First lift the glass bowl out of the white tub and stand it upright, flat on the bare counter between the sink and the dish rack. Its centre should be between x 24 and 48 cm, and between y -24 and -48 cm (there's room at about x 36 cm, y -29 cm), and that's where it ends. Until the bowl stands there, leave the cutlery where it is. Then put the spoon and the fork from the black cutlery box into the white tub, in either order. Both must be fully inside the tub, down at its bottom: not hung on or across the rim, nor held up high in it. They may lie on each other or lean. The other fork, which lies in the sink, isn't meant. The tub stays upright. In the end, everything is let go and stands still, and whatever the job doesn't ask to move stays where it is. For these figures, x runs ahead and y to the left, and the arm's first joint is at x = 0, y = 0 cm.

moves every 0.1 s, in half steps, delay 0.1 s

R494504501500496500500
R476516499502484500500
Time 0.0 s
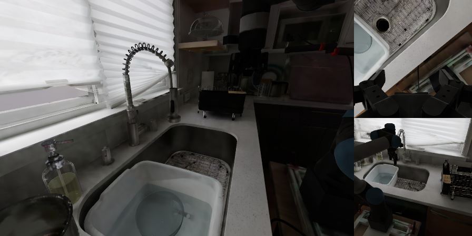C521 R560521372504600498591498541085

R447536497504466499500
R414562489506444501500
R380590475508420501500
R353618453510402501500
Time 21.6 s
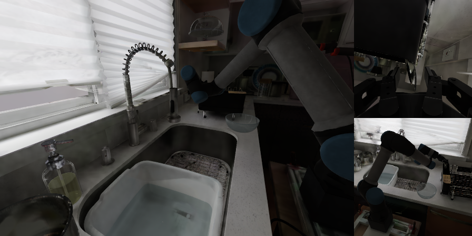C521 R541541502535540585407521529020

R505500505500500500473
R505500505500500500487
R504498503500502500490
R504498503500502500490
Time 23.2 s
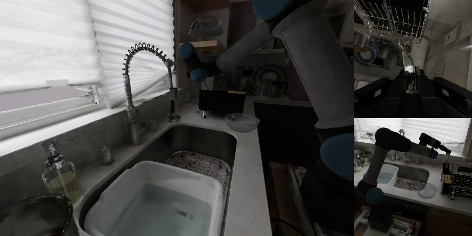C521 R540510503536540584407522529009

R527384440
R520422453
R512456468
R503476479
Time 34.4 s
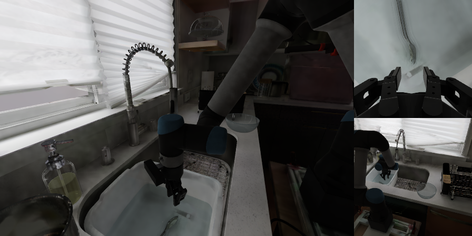C521 R496608343500600500445500584049

R505356479500500500520
R505342479500500500535
R503330477500500502523
R502364482500500502518
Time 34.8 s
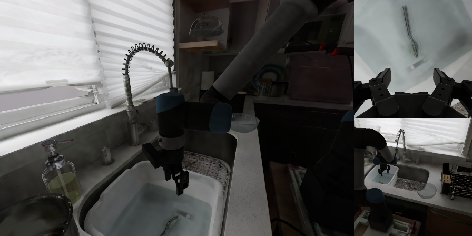C521 R497591341501600500446501584074

R500404484500500502518
R500442488500500502505
R499466490
R499480492
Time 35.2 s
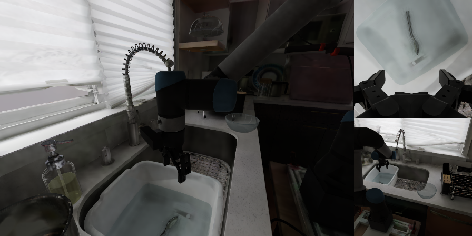C521 R497583340501600500446500584085

R497486494
R497490494
R498494496
hold
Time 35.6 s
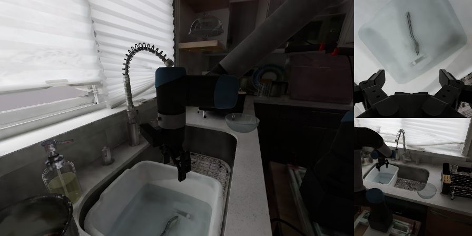C521 R497581340500600500446500584085

hold
hold
hold
hold
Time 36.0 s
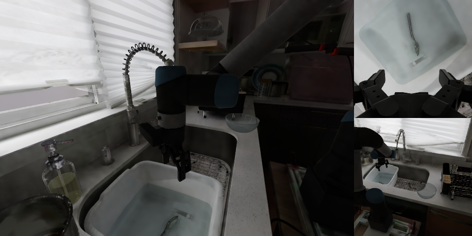C521 R497581340500600500446500584085

hold
hold
hold
hold
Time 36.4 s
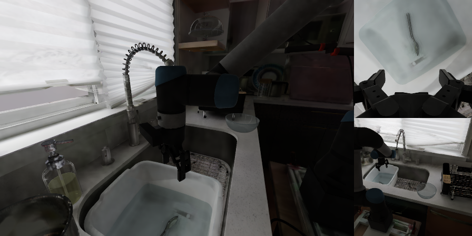C521 R497581340500600500446500584085

hold
hold
hold
hold
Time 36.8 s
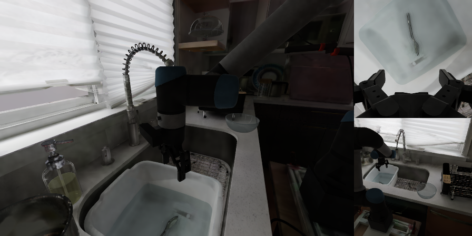C521 R497581340500600500446500584085

hold
hold
hold
hold
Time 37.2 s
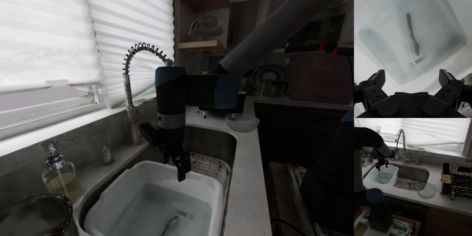C521 R497581340500600500446500584085

done
